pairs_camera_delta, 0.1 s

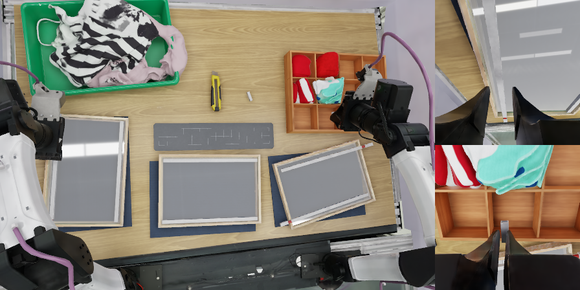R 337 -83 851, -19 -40 90, 98 -2 20, 8. L -406 22 744, -16 6 98, 99 6 16, 26. Camera 864, 18 -7 -98

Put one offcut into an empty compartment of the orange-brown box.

R: position x=+3 y=-8 z=-5 rotation rx=+2.4 ry=+0.8 rz=+1.1 grip=-8 | L: position x=-9 y=+3 z=-4 rotation rx=-0.5 ry=-1.3 rz=-0.1 grip=+1
